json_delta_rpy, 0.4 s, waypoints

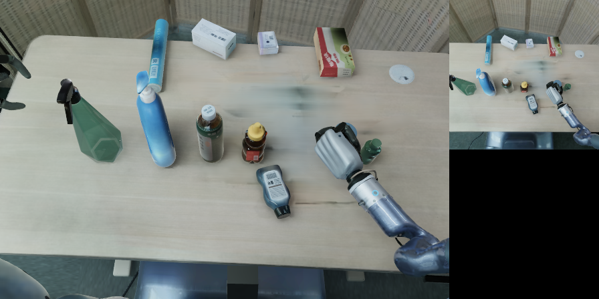R 447 -231 120, 59 -30 -75, 48 88 2, 49, tips -43 87 118, -60 129 133, -60 81 85, -71 68 75, -75 71 47. L 430 472 258, 17 -68 -71, 99 10 14, 60, tips -10 83 127, 3 135 140, 8 93 80, 28 73 79, 50 83 86. Camera 13 23 848, 46 3 -89, 7 -100 0

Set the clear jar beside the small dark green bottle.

{"right": {"position": {"x": 1.2, "y": 1.7, "z": -13.2}, "rotation": {"roll": -2.4, "pitch": -2.9, "yaw": 1.4}, "grip": 0.00, "thumb": {"thumb_x": 0.0, "thumb_y": -0.1, "thumb_z": 0.1}, "index": {"index_x": 0.0, "index_y": -0.1, "index_z": 0.0}}, "left": {"position": {"x": 0.1, "y": 0.0, "z": 0.2}, "rotation": {"roll": -0.1, "pitch": 0.0, "yaw": 0.0}, "grip": 0.65, "thumb": {"thumb_x": -0.1, "thumb_y": 0.4, "thumb_z": -0.3}, "index": {"index_x": 0.1, "index_y": -0.8, "index_z": 0.0}, "middle": {"middle_x": 0.0, "middle_y": 0.0, "middle_z": -0.1}}}
